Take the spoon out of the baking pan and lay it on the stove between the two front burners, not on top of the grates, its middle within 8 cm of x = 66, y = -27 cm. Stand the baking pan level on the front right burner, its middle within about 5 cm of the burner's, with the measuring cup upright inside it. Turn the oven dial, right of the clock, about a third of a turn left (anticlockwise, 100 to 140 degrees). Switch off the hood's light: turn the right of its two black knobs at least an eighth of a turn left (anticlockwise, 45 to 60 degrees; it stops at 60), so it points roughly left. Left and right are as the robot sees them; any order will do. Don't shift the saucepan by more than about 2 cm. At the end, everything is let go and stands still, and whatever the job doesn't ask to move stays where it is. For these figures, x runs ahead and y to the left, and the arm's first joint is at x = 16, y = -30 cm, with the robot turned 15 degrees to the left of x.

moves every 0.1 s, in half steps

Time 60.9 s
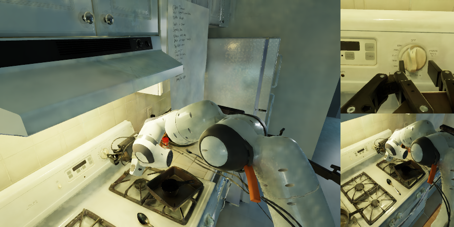C523 R424643450414524545546497589040e541564352

R462526529497502492500
R469520526496502494500
R475516524496502494500
R483514519496502494500
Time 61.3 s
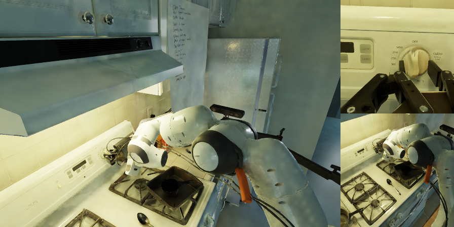C523 R419645453414524545546496589040e538569355

R487514514493502495500
R488512512493502495500
R492512510493502495500
R494510508493502495500
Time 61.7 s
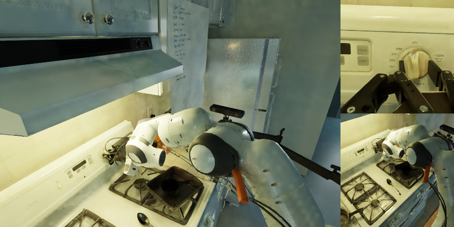C523 R417646454414524545546496589040e536572356

R498510506493502495500
R500508504493502495500
R503508503495502496500
R503508503495502496500
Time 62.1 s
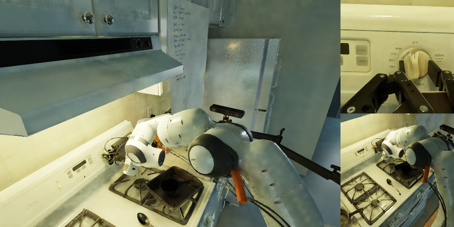C523 R417646455415525546546496589040e536572356

R501506503495500496460
R499504502497500497460
R500502500498500499463
R500502500500500500473
